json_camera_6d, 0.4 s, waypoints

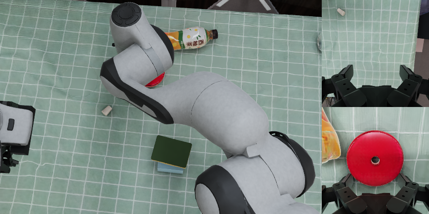R -72 -112 1152, 2 29 96, -7 95 -29, 83. L -323 79 845, 0 27 96, -7 96 -27, 85. Camera 1088, 0 -28 -96
{"right": {"position": [-0.072, -0.112, 1.152], "rotation": [0.997, 0.066, -0.037, -0.074, 0.955, -0.288], "gripper": 0.083}, "left": {"position": [-0.323, 0.079, 0.845], "rotation": [0.998, 0.064, -0.017, -0.066, 0.960, -0.274], "gripper": 0.085}}

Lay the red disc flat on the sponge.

{"right": {"position": [-0.069, -0.119, 1.108], "rotation": [0.997, 0.068, -0.026, -0.072, 0.958, -0.279], "gripper": 0.072}, "left": {"position": [-0.323, 0.079, 0.845], "rotation": [0.998, 0.064, -0.017, -0.066, 0.959, -0.274], "gripper": 0.085}}
